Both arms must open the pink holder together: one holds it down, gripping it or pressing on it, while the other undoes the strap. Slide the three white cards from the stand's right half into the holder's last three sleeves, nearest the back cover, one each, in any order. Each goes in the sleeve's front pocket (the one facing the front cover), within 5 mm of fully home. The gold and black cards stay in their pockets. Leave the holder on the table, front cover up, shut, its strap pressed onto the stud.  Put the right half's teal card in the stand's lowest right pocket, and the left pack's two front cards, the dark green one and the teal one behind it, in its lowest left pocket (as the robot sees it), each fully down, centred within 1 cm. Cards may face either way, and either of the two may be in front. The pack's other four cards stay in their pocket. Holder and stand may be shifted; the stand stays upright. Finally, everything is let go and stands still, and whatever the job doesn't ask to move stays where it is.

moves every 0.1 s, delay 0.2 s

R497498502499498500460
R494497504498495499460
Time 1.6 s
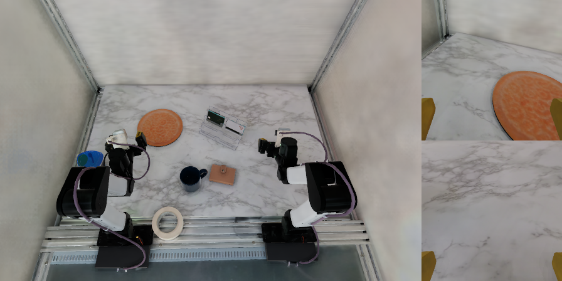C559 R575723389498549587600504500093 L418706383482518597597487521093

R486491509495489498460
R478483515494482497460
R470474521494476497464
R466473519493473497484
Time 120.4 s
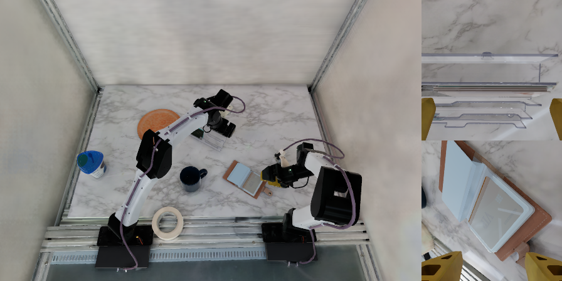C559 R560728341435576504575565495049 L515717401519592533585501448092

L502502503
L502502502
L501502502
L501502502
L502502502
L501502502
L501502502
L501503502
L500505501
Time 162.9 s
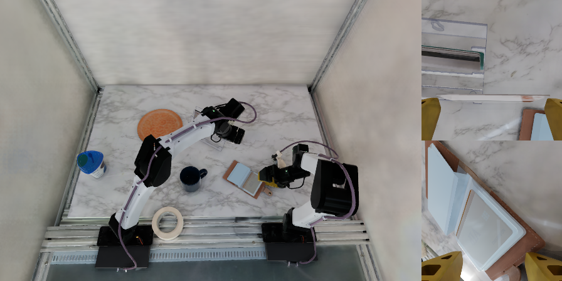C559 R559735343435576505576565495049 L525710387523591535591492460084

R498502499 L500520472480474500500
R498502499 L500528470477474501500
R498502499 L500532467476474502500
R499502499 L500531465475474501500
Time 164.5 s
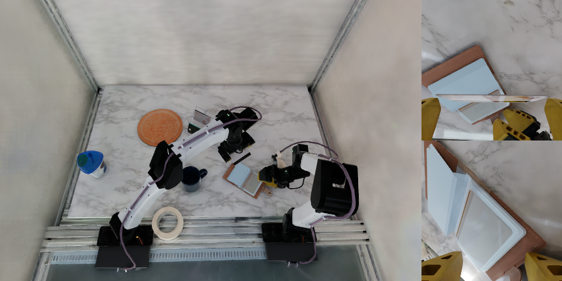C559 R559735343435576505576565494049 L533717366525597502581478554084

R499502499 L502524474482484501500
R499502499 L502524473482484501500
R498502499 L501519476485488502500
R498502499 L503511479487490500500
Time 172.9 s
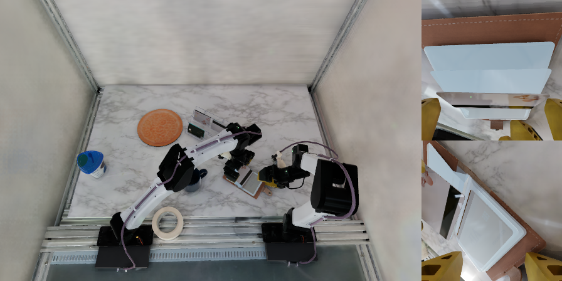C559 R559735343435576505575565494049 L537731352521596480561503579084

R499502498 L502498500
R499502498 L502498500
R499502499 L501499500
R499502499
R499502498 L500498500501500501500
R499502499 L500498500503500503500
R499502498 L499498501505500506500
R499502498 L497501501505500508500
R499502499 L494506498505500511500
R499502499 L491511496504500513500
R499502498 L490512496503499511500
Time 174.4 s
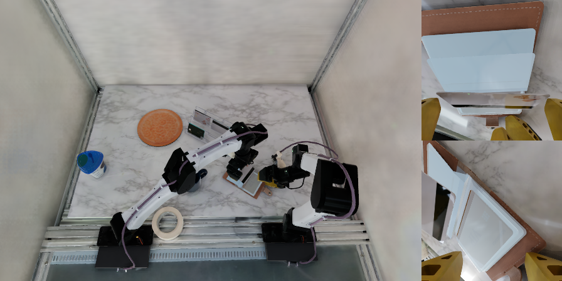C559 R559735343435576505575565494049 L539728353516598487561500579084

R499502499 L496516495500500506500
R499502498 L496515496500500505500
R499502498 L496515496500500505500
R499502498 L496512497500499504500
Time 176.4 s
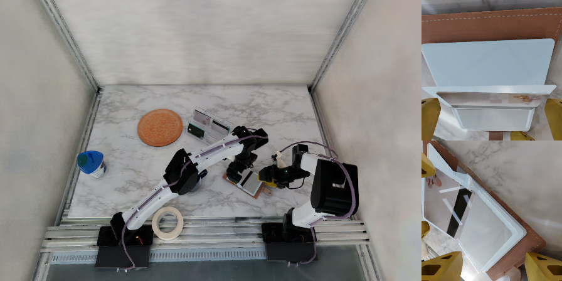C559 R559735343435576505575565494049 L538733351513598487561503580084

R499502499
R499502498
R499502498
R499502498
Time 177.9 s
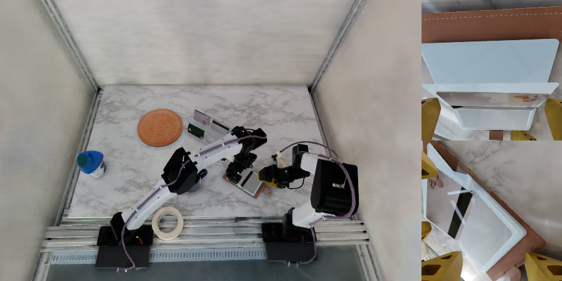C559 R559735343435576505575565494049 L538733351515598485560503580084

R499502498 L505502497499497495500
R499502498 L505502497499496495500
R499502498 L506502497499496495500
R499502498 L507502496498497495500
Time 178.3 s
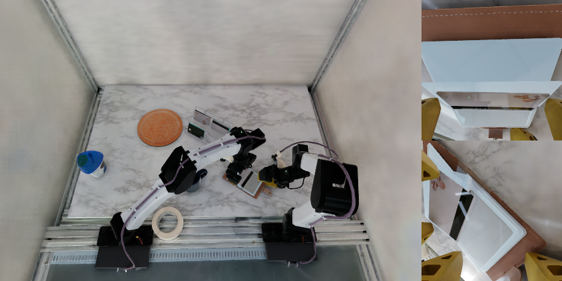C559 R559735343435576505575565494049 L538734350518597485559502581084

R499502498 L508502496498497495500
R499502498 L509502495497498494500
R499502498 L510502494497499494500
R499502498 L510502495497499494500
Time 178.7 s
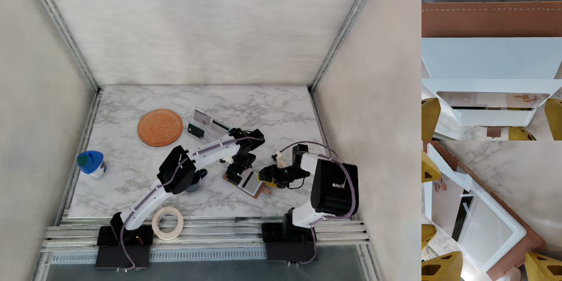C559 R559735343435576505575565494049 L539734350520597485556501583084

R499502498 L508501496498500495500
R499502498 L507501496498500496500
R499502498 L507501496499500496500
R499502498 L507501497499500496500
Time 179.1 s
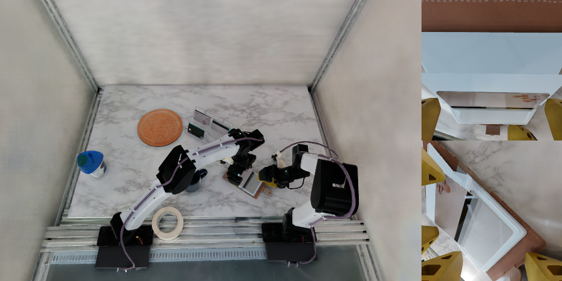C559 R559735343435576505575565494049 L540734349522596484556501583084

R499502498 L506501497499500496500
R499502498 L506501497499500496500
R499502498 L506501497498500496500
R499502498 L506501497498500497500
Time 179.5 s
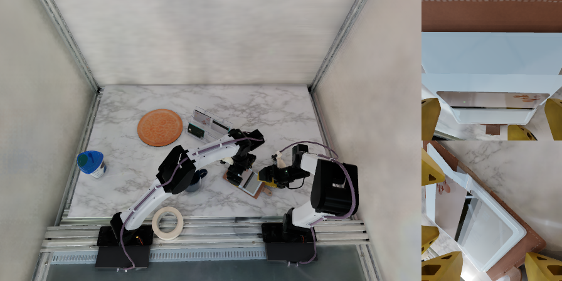C559 R559735343435576505575565494049 L540734349523596484556501583084

R499502498 L506500497498500497500
R499502498 L509502495496500494500
R499502499 L511503494494500490500
R499502498 L513504493494500489500
R499502498 L513504492494500490500
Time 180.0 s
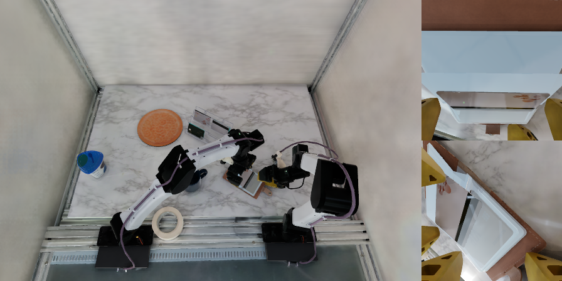C559 R559735343435576505575565494049 L541735349525595483556500583084

R499502498 L514504492494501491500
R499502498 L514504491494501492500
R499502498 L511504493496501493500
R499502498 L511504493496501494500
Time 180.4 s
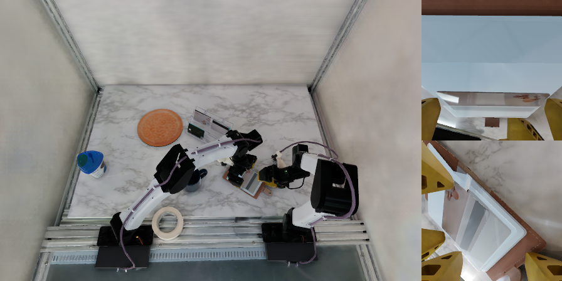C559 R559735343435576505575565494049 L543735348531593479555500583084

R499502498 L512504492496500494500
R499502498 L511504493497500495500
R499502498 L512505492497501495500
R499502499 L512505491497501494500
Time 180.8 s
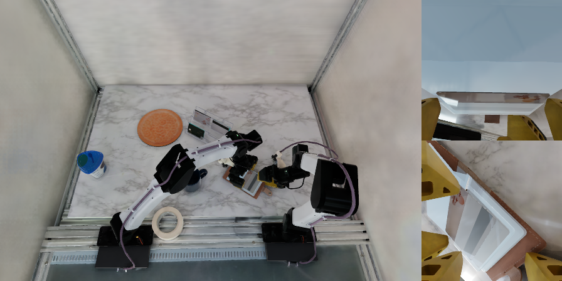C559 R559735343435576505575565494049 L544735347534591477555501584084

R499502498 L511505491497501495500
R499502498 L510505492498501496500
R499502498 L509504493498501496500
R499502498 L509504493498501496500
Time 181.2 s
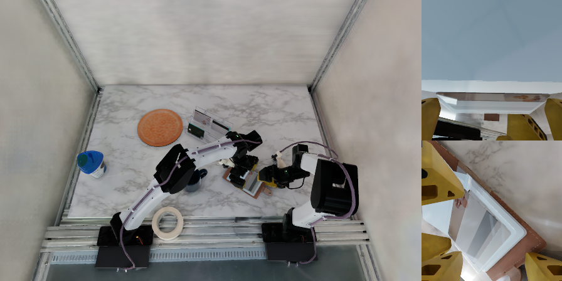C559 R559735343435576505575565494049 L545735346536590475555501584084

R499502498 L509504493498502496500
R499502498 L509504493498502496500
R499502498 L509504493498502496500
R499502498 L509504493498502496500
R499502498 L509504493498502497500
R499502499 L510504492498502497500
R499502498 L511504491498502496500
R499502498 L513503490498501496500
R499502498 L513503490498501496500
R499502498 L513503490498502497500
R499502498 L513503490498502496500
R499502498 L513503490498502496500
R499502499 L513503490498502496500
R499502498 L513503490498502496500
R499502498 L512503490498502496500
R499502498 L512503490498501497500
R499502498 L512503490498502496500
R499502498 L512503490498502496500
R499502498 L512503490498502496500
R499502498 L507502494498502497514
R499502498 L502500498498502497510
R499502498 L502500498498502497507
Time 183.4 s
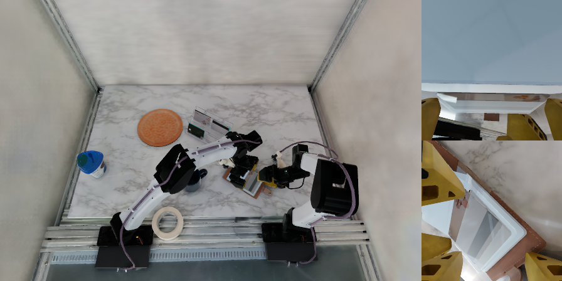C559 R559735343435576505575565494049 L545736346537590476555501584086

R499502498 L499496498498502497500
R499502498 L496493500498502497500
R499502498 L494491501497502495500
R499502498 L492490502496502494500
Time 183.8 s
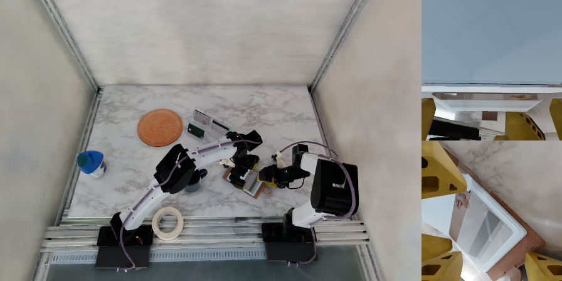C559 R559735343435576505575565494049 L546736346538589475554500584092

R499502498 L492489503497502493500
R499502499 L492487504497502492500
R499502498 L490486505497502491500
R499502498 L489486504497503492500
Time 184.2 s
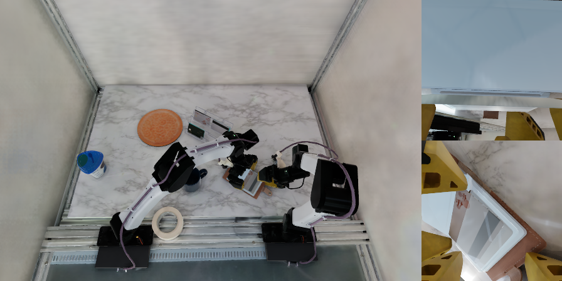C559 R559735343435576505575566494049 L545736346543586471554502584092

R499502498 L490486503498503494500
R499502498 L490486503500503497500
R499502498 L490486503
R499502498 L490487504
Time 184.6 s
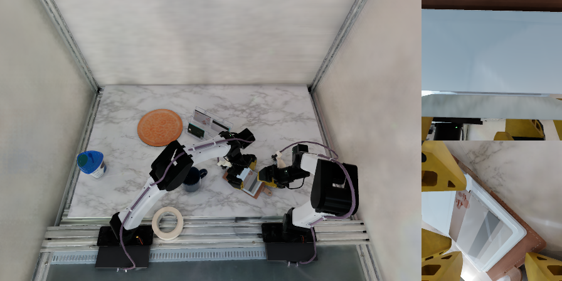C559 R559735343435575505575566494049 L545736346548582468555501584093

R499502498 L490486503
R499502498 L490486504
R500502498 L490487503
R501503498 L493488503
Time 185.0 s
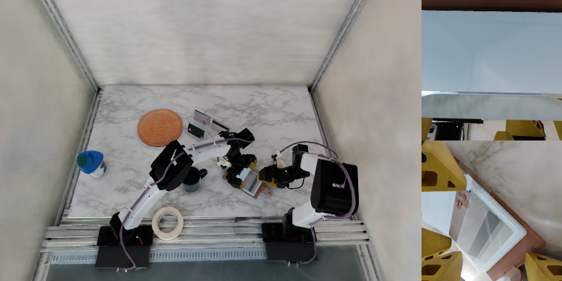C559 R558735343434575505575566494049 L544736346548582467556501583093

R501503498 L495489503
R501502498 L500491503
R501502498 L504492503
R501502498 L507492503501499497500
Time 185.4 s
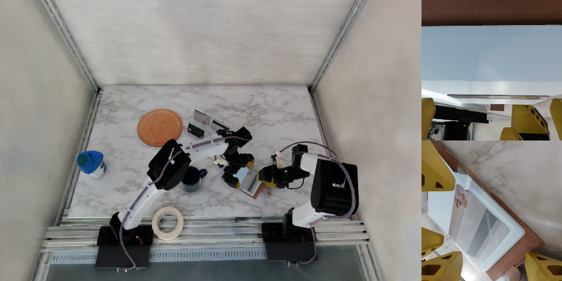C559 R558735343434575505575566494049 L541735346545582466557502582093

R501502498 L507493503501499497500
R501502498 L507493503501499497500
R502502498 L507494503501499497500
R501502498 L507494503501499497500
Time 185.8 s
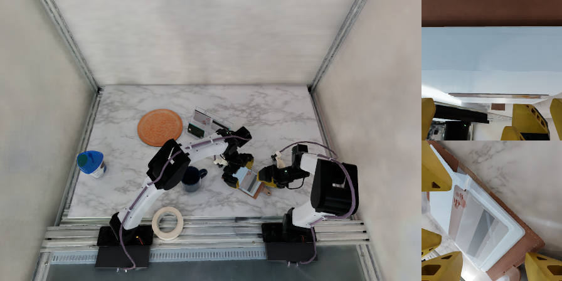C559 R558735343434575505575566494049 L541734346545583466557502582093

R501502498 L506495503501499497500
R502502498 L506496502501499497500
R502502498 L506497502
R501502498 L504498501
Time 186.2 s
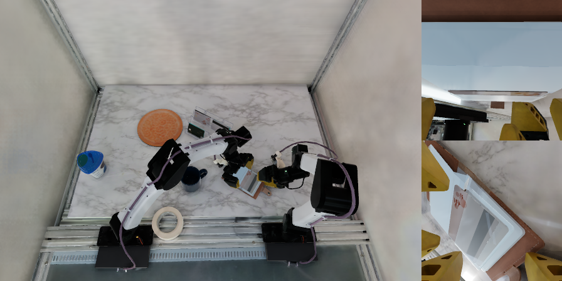C559 R558735343434575505575566494049 L541734346546582467556502583093

R501502498 L503500500
R502502498
R502502498
R501502498
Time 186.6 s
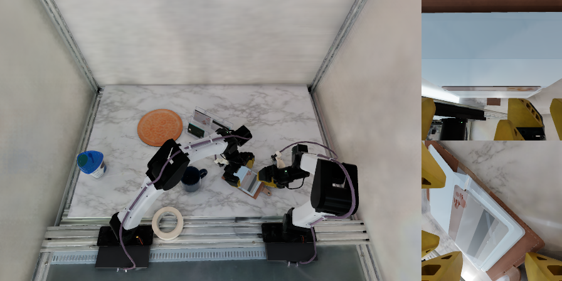C559 R558735343434575505575566494049 L542733347547582468556500583093

R501502498
R501502498 L498501499498500499470
R501502498 L496502500498499498470
R502502498 L495503499497499497484
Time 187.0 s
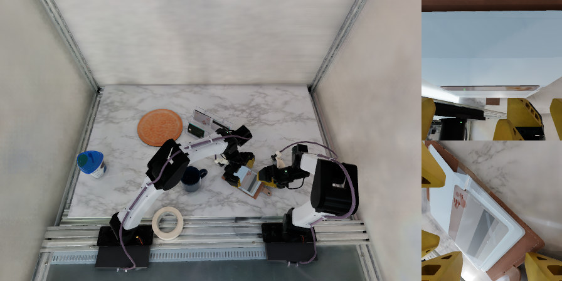C559 R558735343434575505575566494049 L542733347548582468556500583079

R501502498 L493504500496498497500
R501502498 L494507501497498498500
R501502498 L495509502497499498500
R502502498 L497508500
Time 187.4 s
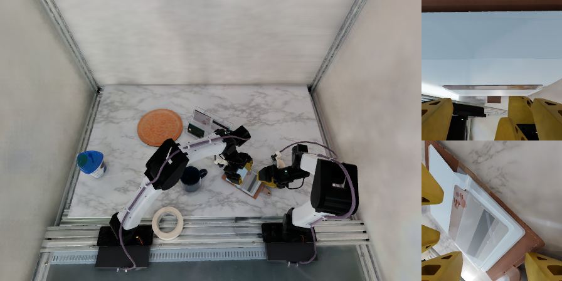C559 R558735343434575505575566494049 L542733347550580467555500583063

R502502498 L498508499
R501502498 L499508497
R501502498 L499509495
R501502498 L501510494
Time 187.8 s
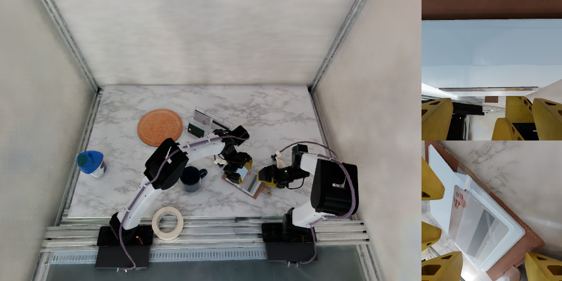C559 R558735343434575505575566494049 L542733348553579467555498584063

R502502498 L502510492498500502500
R502502498 L502511492498499502500
R501502498 L503511492
R501502498 L505512491
